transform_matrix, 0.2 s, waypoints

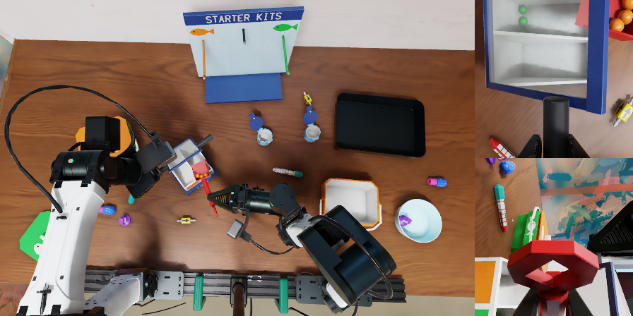R 228 74 129, 7 99 -8, 8 7 99, 13. L 279 213 175, 17 -31 -94, -79 -61 6, 13. Camera 145 6 874, 25 1 -97, 3 -100 0
right matrix: -0.994 0.083 0.072 0.228 0.078 0.073 0.994 0.074 0.078 0.994 -0.079 0.129; gripper: 0.013
left matrix: 0.593 -0.788 0.166 0.279 -0.728 -0.613 -0.306 0.213 0.343 0.061 -0.937 0.175; gripper: 0.013

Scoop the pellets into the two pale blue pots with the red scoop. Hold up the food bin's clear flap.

right matrix: -0.945 0.114 0.306 0.255 0.314 0.059 0.948 0.053 0.090 0.992 -0.091 0.135; gripper: 0.000
left matrix: 0.593 -0.788 0.167 0.279 -0.728 -0.613 -0.306 0.213 0.343 0.060 -0.937 0.175; gripper: 0.008
